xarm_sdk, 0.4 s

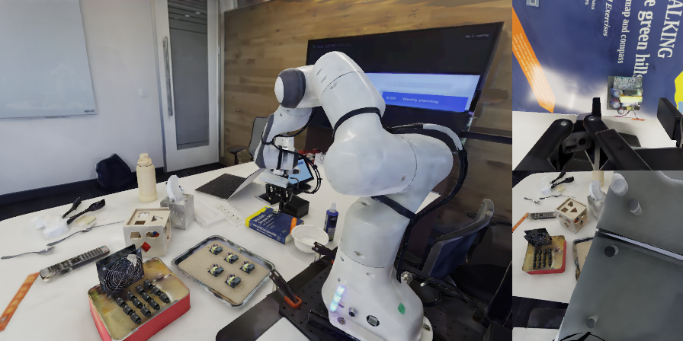R 535 -367 97, 1 2 -100, 98 22 1, 57. Camera -131 487 664, 65 -68 -35, -70 -71 6
arm.set_servo_cartesian([535.0, -366.7, 96.5, 179.4, -1.0, 102.4])
arm.set_gripper_position(551)

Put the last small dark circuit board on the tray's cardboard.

arm.set_servo_cartesian([538.7, -370.8, 91.1, 179.6, -0.4, 101.5])
arm.set_gripper_position(552)
